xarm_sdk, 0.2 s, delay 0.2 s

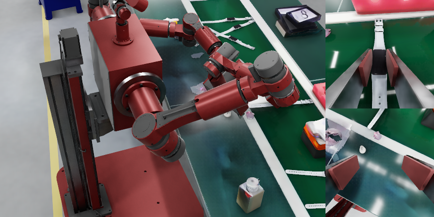R 379 -202 134, 45 17 -88, 35 -94 0, 73. L 664 -128 26, 70 -15 -70, -21 -98 0, 22. Base. Head 9 41. Camera -263 -1250 1260, 24 69 -68, 94 -33 0
right.set_servo_cartesian([379.0, -201.5, 134.0, -179.7, -28.6, 20.6])
right.set_gripper_position(678)
left.set_servo_cartesian([664.5, -128.3, 26.2, -179.8, -45.5, -12.2])
left.set_gripper_position(204)
base.move(0.0, 0.0, 0.0)
head.move(8.6, 41.2)

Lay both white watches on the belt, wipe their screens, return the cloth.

right.set_servo_cartesian([378.8, -201.8, 133.9, -179.8, -28.6, 20.7])
right.set_gripper_position(669)
left.set_servo_cartesian([665.5, -128.2, 20.9, -180.0, -45.8, -12.3])
left.set_gripper_position(380)
head.move(8.5, 41.2)
